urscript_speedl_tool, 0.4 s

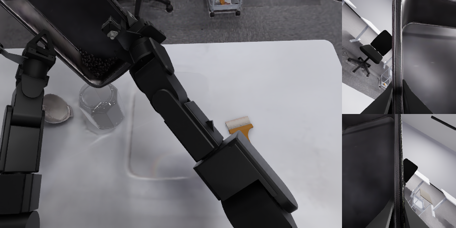R -111 386 450, -39 -6 92, 79 -54 30, 12. L -351 459 479, 6 -14 99, 68 -72 -15, 12. Camera 720, -3 89 46, 100 3 0

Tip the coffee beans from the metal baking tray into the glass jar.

speedl(in_tool([0.013, -0.005, -0.015, -0.05, 0.08, -0.06]), a=5) # right
rq_move(255) # right
speedl(in_tool([0.005, 0.000, -0.012, -0.09, 0.08, -0.02]), a=5) # left
rq_move(255) # left
